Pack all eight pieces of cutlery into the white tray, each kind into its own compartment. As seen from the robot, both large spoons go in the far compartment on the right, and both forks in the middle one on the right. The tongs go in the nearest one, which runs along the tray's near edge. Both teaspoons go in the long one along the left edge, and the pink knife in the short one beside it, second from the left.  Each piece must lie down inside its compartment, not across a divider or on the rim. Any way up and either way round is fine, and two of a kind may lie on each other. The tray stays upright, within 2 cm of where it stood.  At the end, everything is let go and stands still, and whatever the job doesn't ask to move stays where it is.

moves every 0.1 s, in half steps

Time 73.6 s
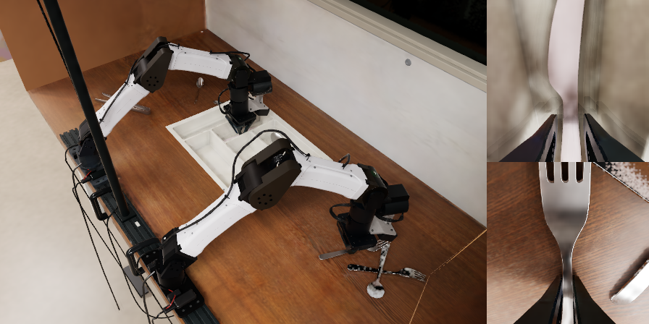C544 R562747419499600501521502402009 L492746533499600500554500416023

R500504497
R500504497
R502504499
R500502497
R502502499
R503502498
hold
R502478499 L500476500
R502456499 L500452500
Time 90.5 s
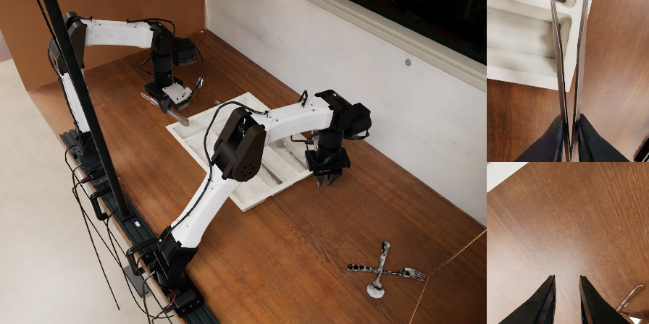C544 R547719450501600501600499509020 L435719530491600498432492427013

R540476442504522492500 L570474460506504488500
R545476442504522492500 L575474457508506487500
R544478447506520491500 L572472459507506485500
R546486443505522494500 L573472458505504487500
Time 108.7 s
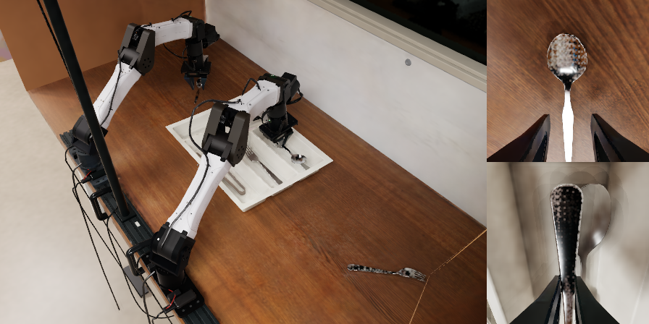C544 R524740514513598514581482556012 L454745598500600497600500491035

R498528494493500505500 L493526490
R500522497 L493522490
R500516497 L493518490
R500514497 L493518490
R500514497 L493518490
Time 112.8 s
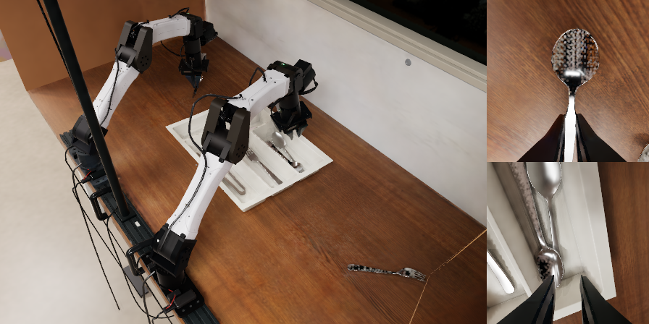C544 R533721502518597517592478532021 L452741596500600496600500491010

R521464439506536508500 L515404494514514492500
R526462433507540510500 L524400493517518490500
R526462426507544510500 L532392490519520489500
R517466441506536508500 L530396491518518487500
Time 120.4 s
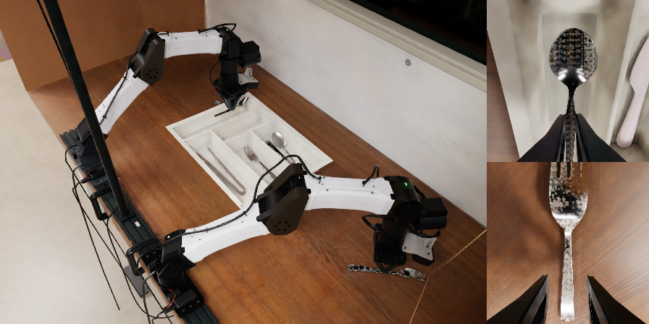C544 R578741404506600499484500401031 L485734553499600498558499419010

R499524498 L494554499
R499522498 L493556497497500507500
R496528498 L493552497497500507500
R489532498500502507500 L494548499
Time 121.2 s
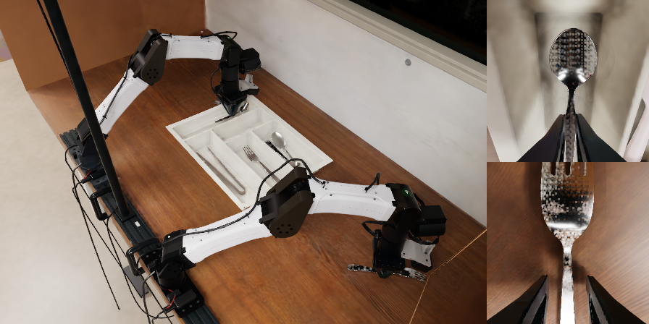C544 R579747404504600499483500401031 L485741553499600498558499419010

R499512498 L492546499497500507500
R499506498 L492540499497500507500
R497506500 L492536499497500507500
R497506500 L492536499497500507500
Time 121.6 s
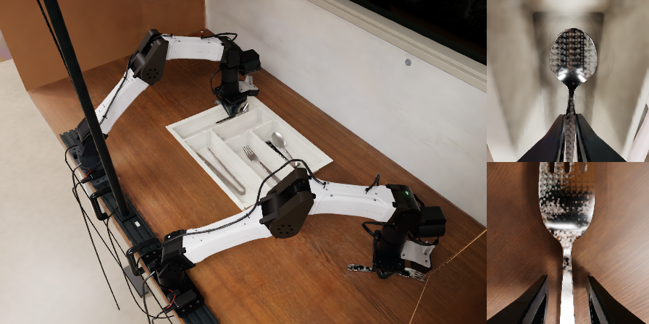C544 R579747404504600499483500401032 L485742553499600498558499419010

R497506500 L492536499497500507500
R497506500 L492532499497500507500
R497506500 L493528497497500507500
R497506500 L494526499496500505500
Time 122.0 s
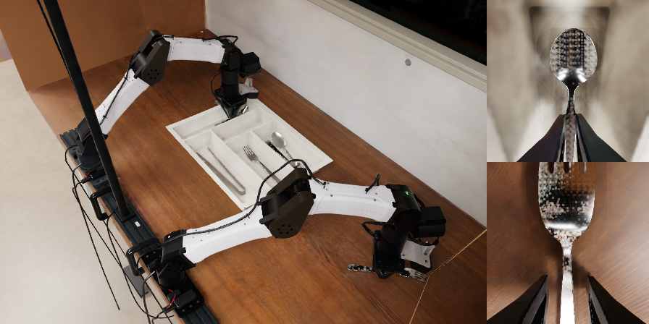C544 R579747404504600499483500402032 L484744553497600497558499419010

R497506500 L496516501
R496506498 L498506501
R496506498
R494506499
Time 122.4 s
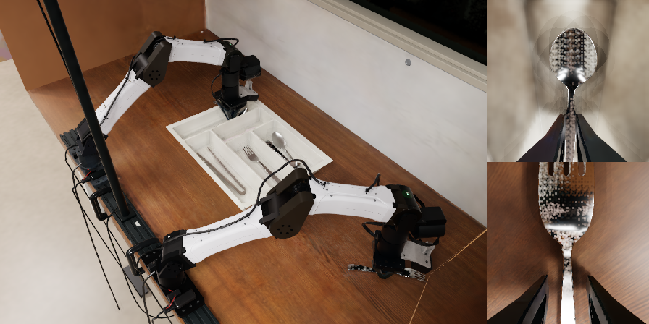C544 R579747404504600500482500402032 L484746552496600497558500419010

R494504499
R494504499
R496506498498498501495 L502498499500500500514
R494504499498498501495 L502498499500500500509
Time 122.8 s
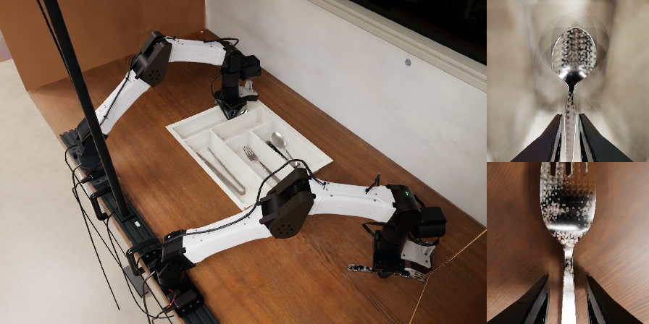C544 R579747404504600501482501402029 L484746552496600497558500419018

R494504499498498501491
R495504496497500502491
R493504497498500504491
R493504497498498504491
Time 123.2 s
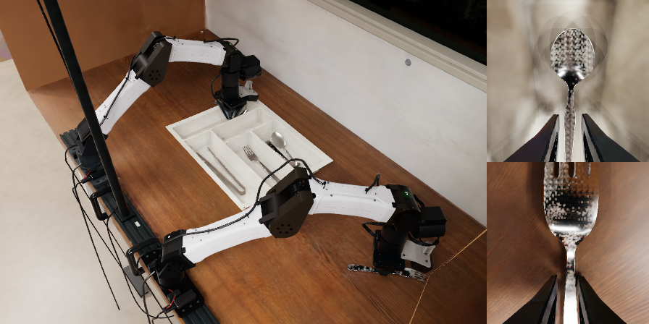C544 R579747404505600501482502402015 L484746552496600497558500419020

R495504496497498502492
R497504495497498502494
R494504495495500503495
R497504495497500502495
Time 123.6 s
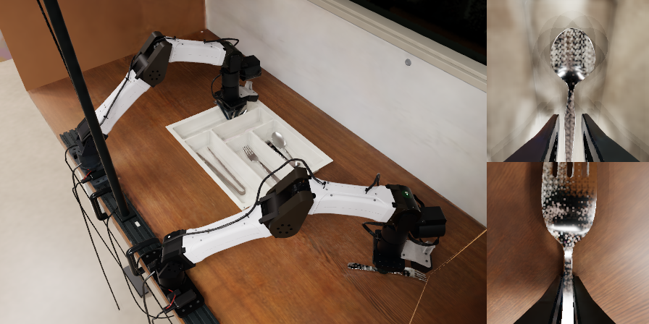C544 R579747404505600502482502402009 L484746552496600497558500419020

R497504495497500502495
R497504495497500502495
R497504495497500502506
R497504495
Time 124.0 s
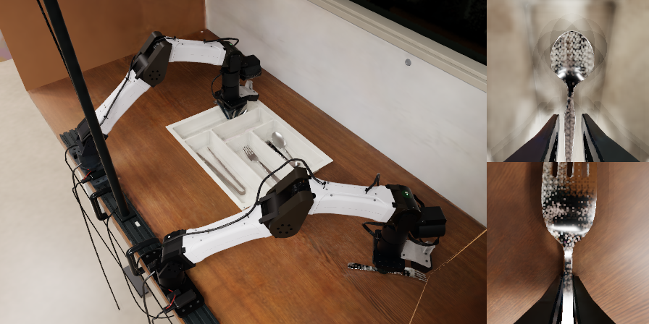C544 R579747404505600502482502402009 L484746553496600497558500419020

R497504495
R497504495
R497504495
R497504495
R497504495
R497504495
R497480495497500500500 L500494500
R497456495497500495500 L500486500
R496428501497496492500 L500478500
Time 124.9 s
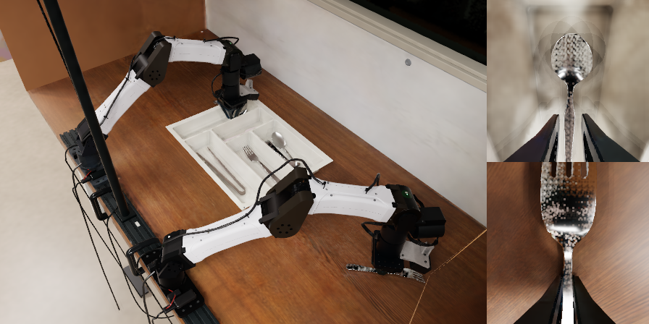C544 R578747404502600500482500402009 L484745553496600497558500419020

R499400508500492486500 L500476500
R504384512502490482500 L500478500
R502368528504478478500 L500474500
R494362541504470478500 L497468500
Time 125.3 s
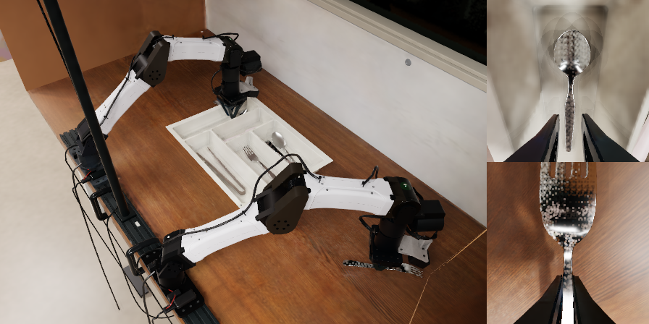C544 R575739403502600498485499401009 L484741553496600497558500419020

R492372545502468479500 L501468502
R481384560503460483500 L501466502502500496500
R469398574502454486500 L501462502
R470412565504458488500 L500464500
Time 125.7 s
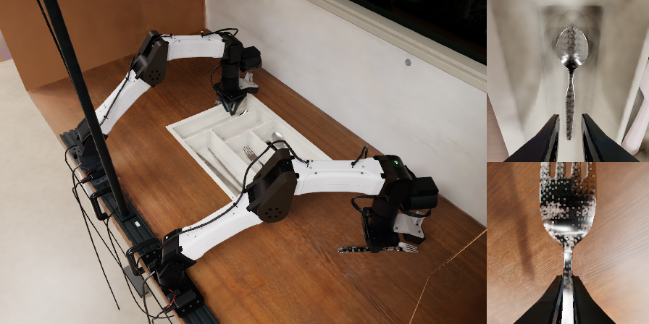C544 R570729409503600498502498400009 L484738553496600497558500419020

R468416569504456488500 L504454502504500492500
R462418571505452489500 L501450502506500491500
R470428558505462489500 L500454500504500492500
R469430564505458489500 L498440501505502489500
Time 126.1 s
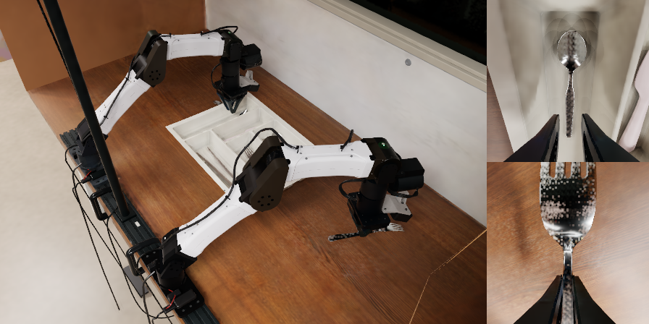C544 R565725417502600498520498402009 L485736553496600497558500419020

R462434568505454489500 L500426503507502485500
R454436577506446491500 L501414509510502483500
R453436582506442491500 L499408513510504483500
R453440579508442490500 L498416518510504483500
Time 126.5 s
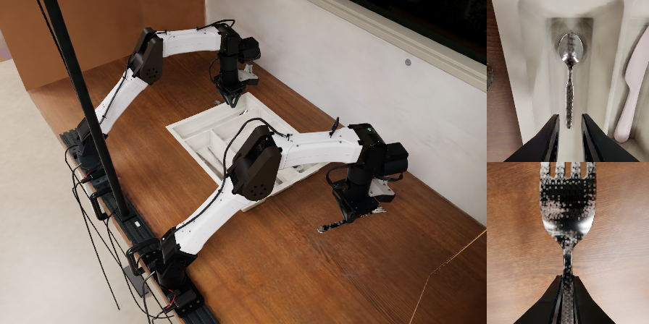C544 R557723426499600498543498410009 L485730553500600499558499418020

R453444575508442490500 L497420527510504483500
R451448573507442493500 L495424538510504483500
R457448574509440491500 L494424543512504482500
R457450574509440491500 L491428546512504482500
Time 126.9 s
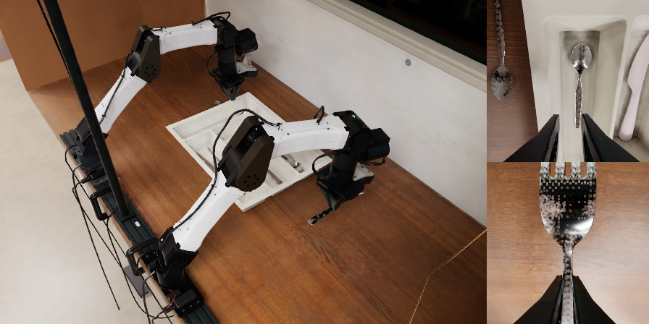C544 R550722436497600497566500425009 L485726558504600501557499418020

R454450574510442490500 L491432546511506485500
R453450572510442490500 L493436549513506484500
R453450572511442492500 L493442549513506484500
R454450574513442491500 L491454546511506488500
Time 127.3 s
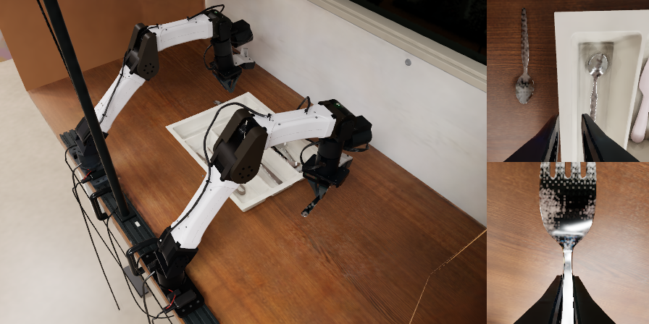C544 R542722445495600496583502445009 L483723565508600504556499417020

R453452572513442491500 L493454549511506485500
R451452573513440491500 L497458551511506485500
R453452575514440492500 L496466549511508488500
R451452576516442491500 L497474548511508488500
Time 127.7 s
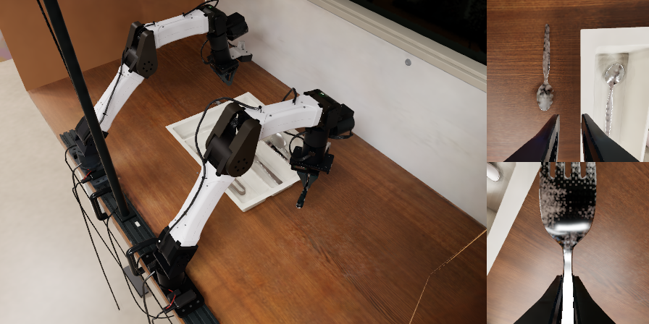C544 R535722455495600495595504470009 L482721573512599508555500416020

R448454576516442491500 L499490544509508489500
R444454576517442493500 L497506537505506494500
R446452580517442493500 L491520529500506497500
R444454581517442493500 L491534521499506498500
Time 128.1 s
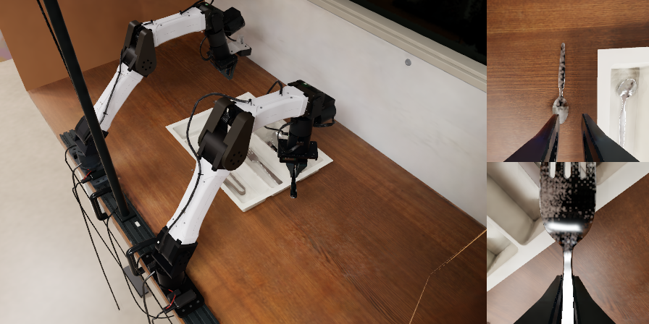C544 R527722464495600494600505497009 L483720580517598513553502415020

R444454584518442495500 L490550517497506502500
R443458586518442495500 L489556508493506507500
R444460591520444493500 L490554507491506509500
R463462573518458495500 L492544503492506506500
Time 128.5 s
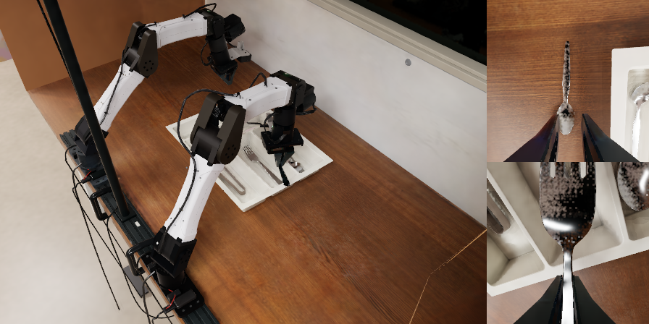C544 R518721474496600495597505524009 L482728581514598511552502414020

R461470574517460496500 L495532503493504505500
R459480578516460498500 L496520505494504502500
R457486574514462500500 L498516504494502502500
R456494570514464500500 L495518503494502502500
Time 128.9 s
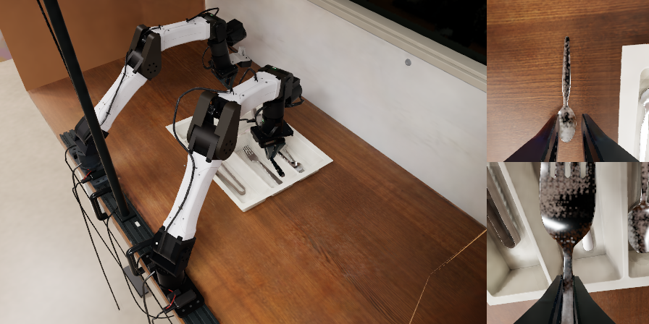C544 R512722482497600495592505540009 L482732581512599508551501414020

R463496563516470498500 L495516503
R468496559516474498500 L497512502
R468498552513476501500 L497510502497502500500
R473498541511480502500 L497512502
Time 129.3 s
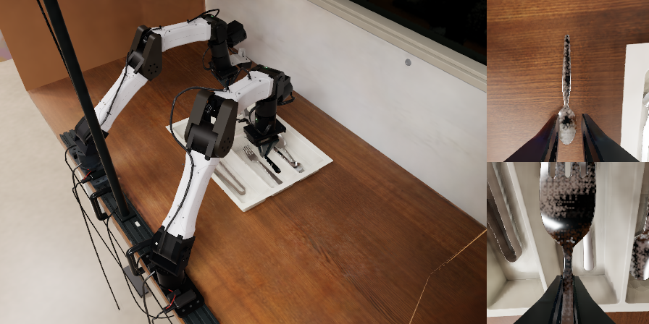C544 R509725487497600496587504550009 L482733581511599508551501414020

R480496538513484501500 L497514502
R484494533513486501500 L497516502496502501500
R482498530511486502500 L497516502
R480502527511486502500 L498516504
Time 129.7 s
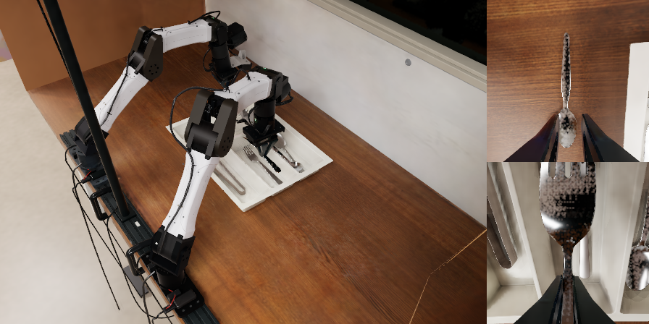C544 R509727490498600497585503553009 L482735581510599507550501414020

R478506525510486503500 L498510504
R477506523508486504500 L498506504497502500500
R480498524510488503500 L498504504
R481496521510490503500 L498504504
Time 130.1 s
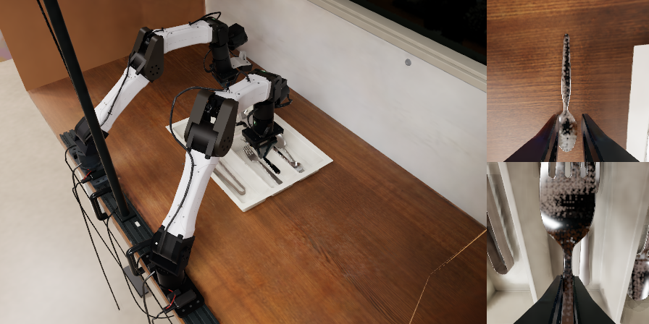C544 R508729490498600497583503555009 L482736582510599507550501414020

R482492520510492503500 L497502502
R482488520510492503500 L497500502
R482486520510492503500 L497500502
R483486522510492503500 L497502502
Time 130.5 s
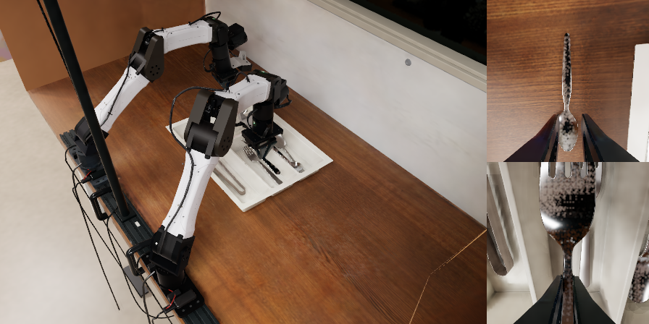C544 R507729491498600497583503556009 L482736582510599506550500413020

R484486519510494503500
R489488515510496503500
R494488509507498503500
R497488502
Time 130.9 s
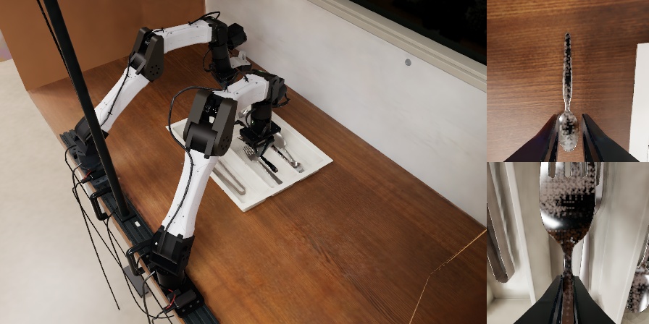C544 R506730493496600500581503558009 L481736582511599505550499413020

R498488501
R500488500
R502488499
R502488499
